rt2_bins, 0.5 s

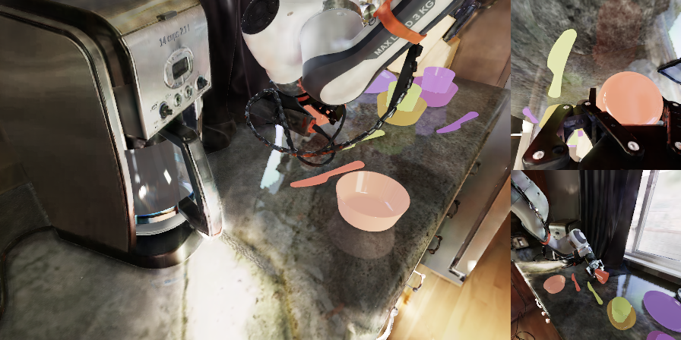R 612 -96 46, 0 -66 -75, 100 0 0, 66. Camera 256 542 424, 52 -60 -60, -75 -67 1

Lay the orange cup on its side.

0 128 128 122 127 128 128 179
